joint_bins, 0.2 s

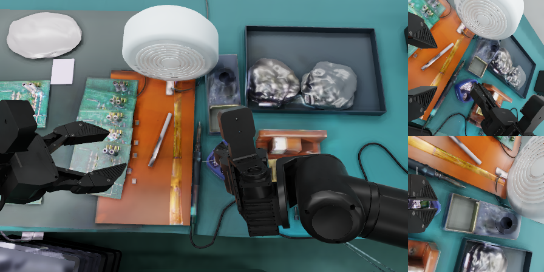R joints -65 -45 84 -118 -117 22 -68, 453 -56 64, 50 14 -85, 27 -96 0, 12. L joints -91 82 -83 -132 82 50 -14, 406 153 203, 34 -57 -75, -86 -51 0, 60. Camera 273 -3 753, 28 0 -96, 1 -100 1

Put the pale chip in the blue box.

129 129 129 130 131 127 130 0 128 128 128 128 128 128 128 142
